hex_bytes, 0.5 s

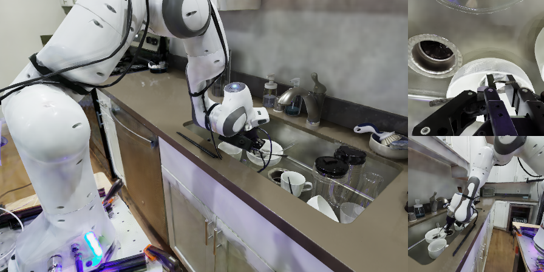R 199 549 882, 30 90 31, -73 1 68, 19. Camera 467, -1 48 88, 100 1 0

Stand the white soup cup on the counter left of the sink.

7FE8037FE7F580A7EE8AC
